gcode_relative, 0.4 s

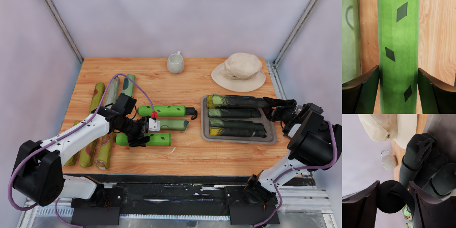R 382 -432 104, 92 20 -33, -33 0 -94, 41. L 222 115 91, 0 -62 -78, -100 2 -1, 53. Camera -110 -2 859, 51 1 -86, -1 -100 -2

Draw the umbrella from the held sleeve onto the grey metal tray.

T1 G91 G1 X0.4 Y0.4 Z1.0 A0.0 B-0.1 C0.2 S9.6
T2 G91 G1 X-0.5 Y-0.1 Z-0.4 A0.1 B0.1 C0.1 S24.4
